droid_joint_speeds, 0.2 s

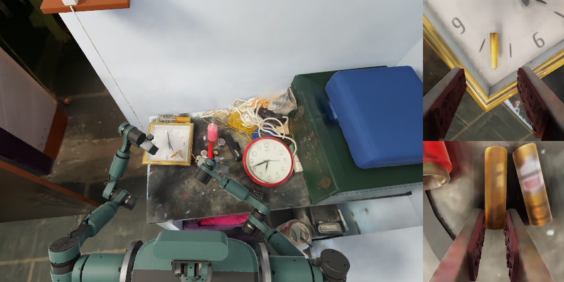R joints 149 -121 39 49 11 -99 -105, 463 -50 14, 25 -8 -96, -31 -95 0, 13. L joints -135 -97 114 -91 -14 119 4, 533 287 118, 15 -10 -98, -58 -82 -1, 37. Camera 47 -48 1179, 45 2 -89, 2 -100 -1

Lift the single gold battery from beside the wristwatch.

[0.09, -0.08, 0.03, 0.03, 0.02, -0.15, 0.03, 1.00, 0.00, 0.00, 0.00, 0.00, 0.00, 0.00, 0.00, 0.57]
